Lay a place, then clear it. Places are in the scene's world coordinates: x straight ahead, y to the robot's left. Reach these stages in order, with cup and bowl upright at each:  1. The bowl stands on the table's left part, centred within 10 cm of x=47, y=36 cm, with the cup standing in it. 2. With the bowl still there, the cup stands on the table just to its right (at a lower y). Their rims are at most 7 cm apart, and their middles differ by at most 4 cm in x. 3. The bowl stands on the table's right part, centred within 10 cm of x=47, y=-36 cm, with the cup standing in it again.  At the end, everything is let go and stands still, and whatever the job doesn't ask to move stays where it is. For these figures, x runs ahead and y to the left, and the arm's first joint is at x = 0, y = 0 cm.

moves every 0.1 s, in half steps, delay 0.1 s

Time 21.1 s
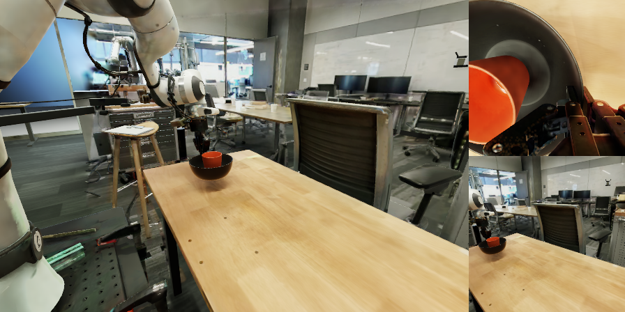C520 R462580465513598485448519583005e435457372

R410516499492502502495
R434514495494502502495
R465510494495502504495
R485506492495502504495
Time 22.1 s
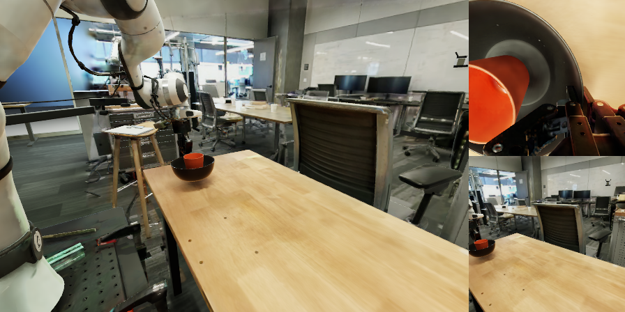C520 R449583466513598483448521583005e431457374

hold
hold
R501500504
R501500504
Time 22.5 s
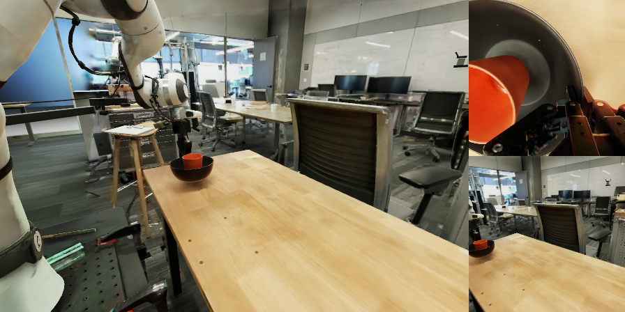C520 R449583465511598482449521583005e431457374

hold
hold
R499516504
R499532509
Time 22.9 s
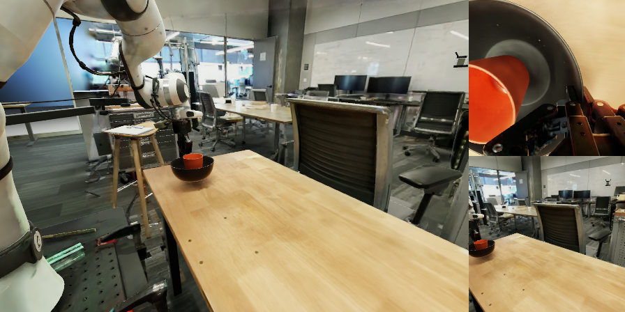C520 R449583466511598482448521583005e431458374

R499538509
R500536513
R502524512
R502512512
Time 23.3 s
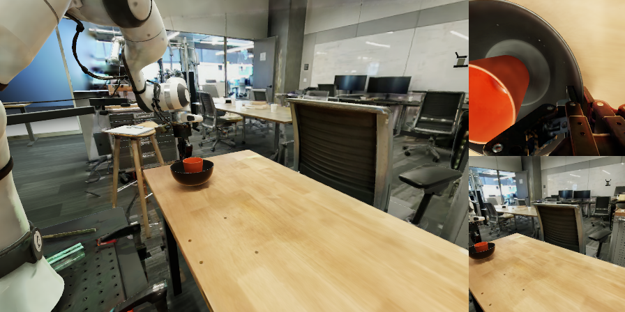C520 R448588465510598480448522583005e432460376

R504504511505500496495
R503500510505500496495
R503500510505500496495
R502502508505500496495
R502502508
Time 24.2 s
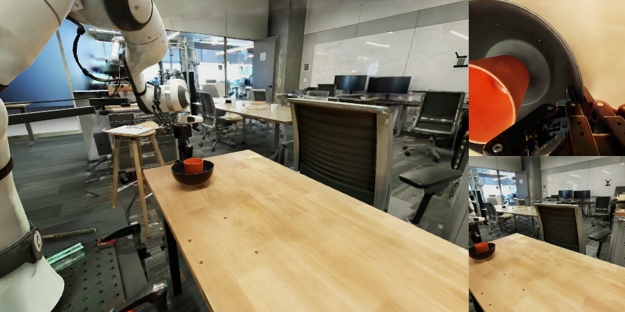C520 R448588468510598482448521583005e432461377

R501502496
R501500496
hold
hold
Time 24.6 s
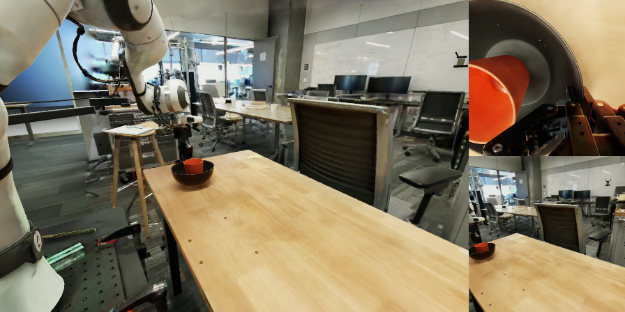C520 R449589467511598482449521583005e431461377

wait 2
R501498496500500500527
R501498496500500500527
R501498497500500500526
R500498500500500500517
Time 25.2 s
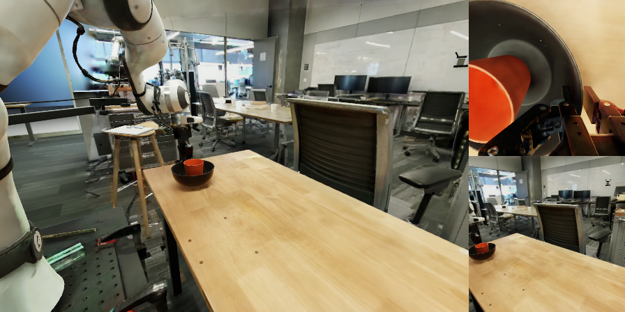C520 R449589467512598482448521583020e431461377

R500496500500500500508
R500496500
hold
hold
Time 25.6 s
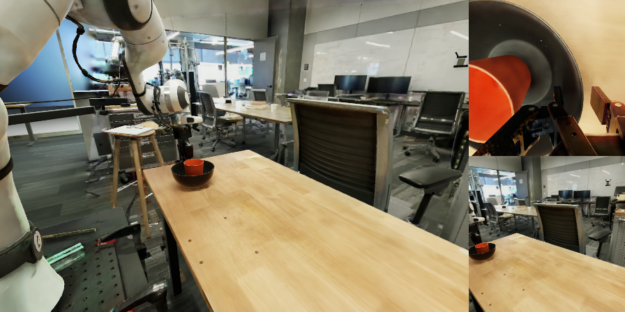C520 R449589467512598482448521583032e431461377

hold
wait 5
R499474503
R495450506
R494418508
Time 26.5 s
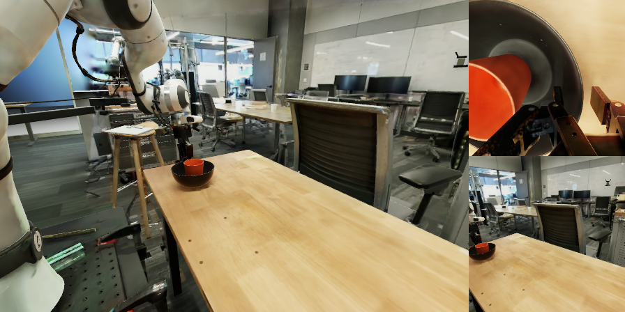C520 R449588467512598483449521583032e431460376

R489396505
R495396491500500506500
R501406477503500510500
R514446452504498513500
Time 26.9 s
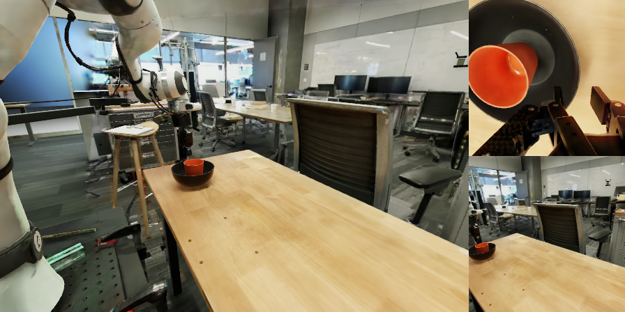C520 R450574469514598485449520584032e429454372

R523484432504498513500
R522510430504498511500
R517520438505498511500
R500514460505498511500
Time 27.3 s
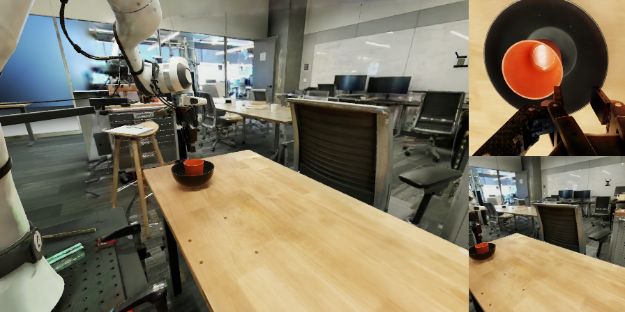C520 R456570460511598486449518584032e430448365

R490504480505496509500
R484496496504496507500
R482494503504496507500
R483494507502498508500
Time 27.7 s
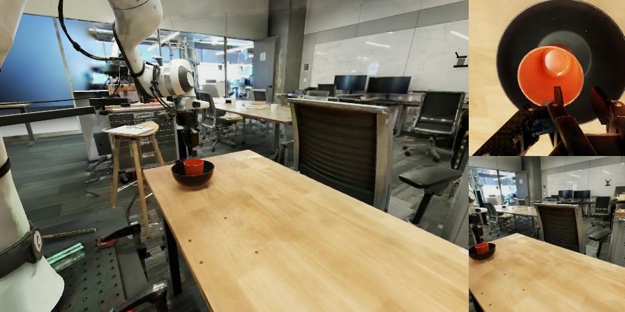C520 R457572456510599487449517584032e431446363

R485496507502498508500
R490498507502498506500
R495498506
hold
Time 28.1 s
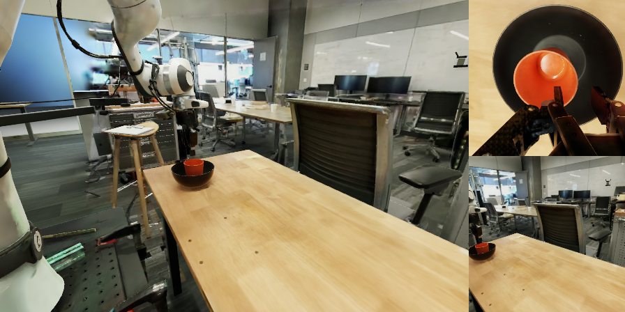C520 R455571456508599488448514584032e430446362

hold
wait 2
R500518500
R500536500
R499554498
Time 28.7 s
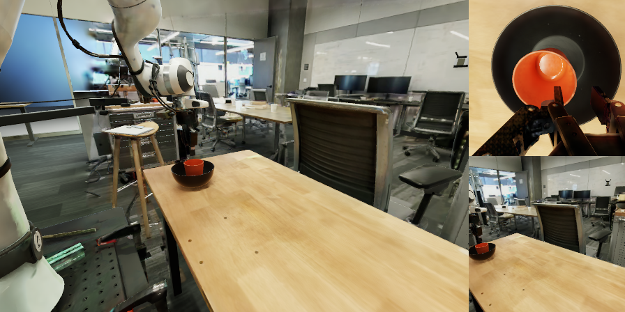C520 R455572457507599488448514584032e431446362

R501566497
R506564498
R510556499
R511540503
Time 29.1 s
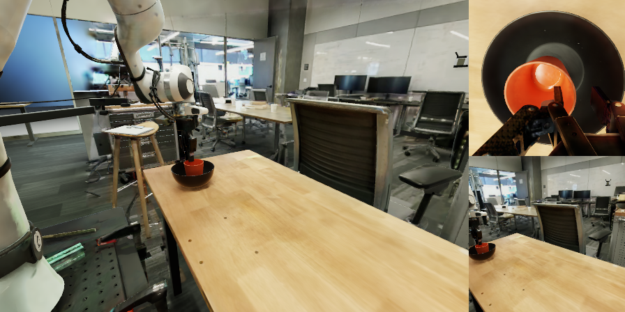C520 R454578456505599489447512584032e432448364

R513526502500500494500
R514516504500500492500
R513514502500500492500
R513512502498500492500
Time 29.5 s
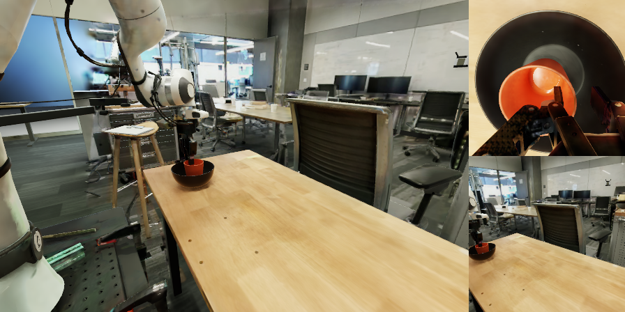C520 R453581456504599489447512584032e433449365

R513514500498502492500
R509512501498502494500
R505510503
R502506506
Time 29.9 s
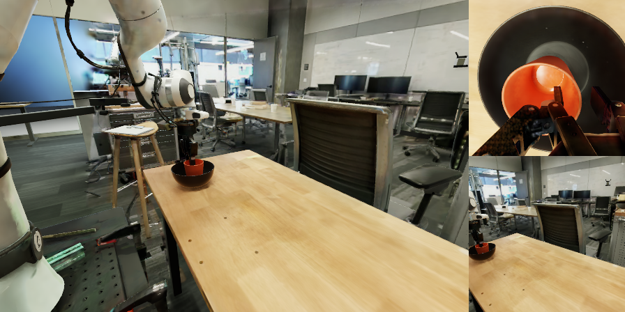C520 R455582455507599488447514584032e433449365

R502502506
R502498506
R502498506
hold
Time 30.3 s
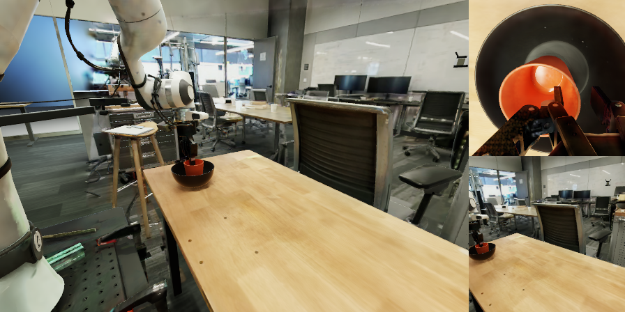C520 R455582456508599488448514584032e433450366

hold
hold
hold
R499500496498500501468
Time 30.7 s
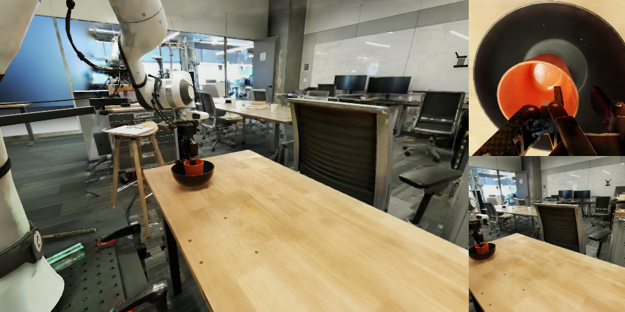C520 R455582456508599489448514584032e433450366

R499498498500500500468
R499498498500500500470
R499498498500500500480
R499498498500500500489
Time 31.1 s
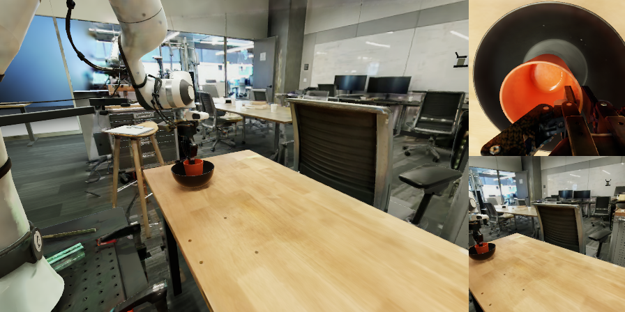C520 R455582456508599489448514584009e433450366

R499500496498500501493
R499500496498500501493
R499500496498500501493
hold
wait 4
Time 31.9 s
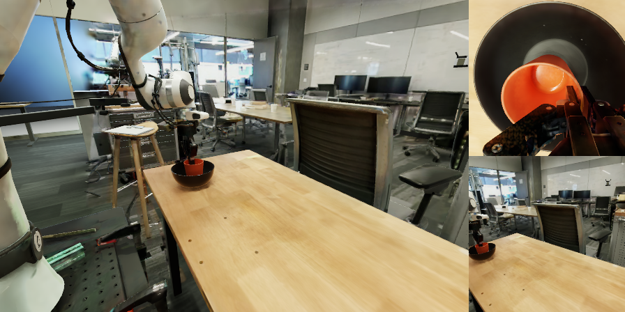C520 R455582456508599488448514584007e433450366

hold
hold
hold
R500476500
R500452500
